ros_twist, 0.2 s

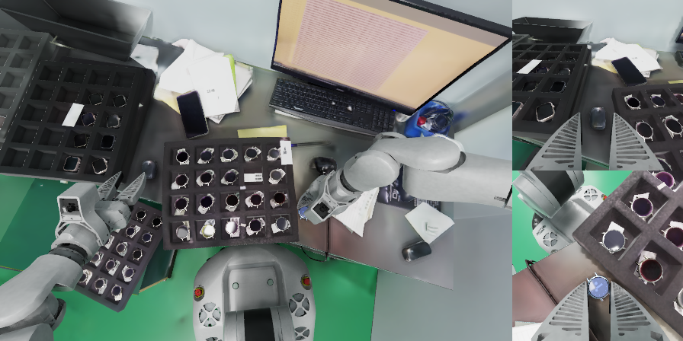R 423 -169 22, -13 16 -98, 77 64 0, 37. L 540 324 104, 76 -8 -64, -11 -99 0, 52. Base. Head -16 52. Camera 354 28 705, 29 -7 -95, -8 -100 5

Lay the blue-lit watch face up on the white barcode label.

right_twist: {linear: {x: 0.003, y: -0.001, z: 0.000}, angular: {x: 0.00, y: 0.00, z: 0.00}}
right_gripper: {position: 0.032}
left_twist: {linear: {x: 0.000, y: 0.000, z: 0.000}, angular: {x: 0.00, y: 0.00, z: 0.00}}
left_gripper: {position: 0.054}
cmd_vel: {linear: {x: 0.000, y: 0.000}, angular: {z: 0.00}}
head: {pan: 0.00, tilt: 0.00}
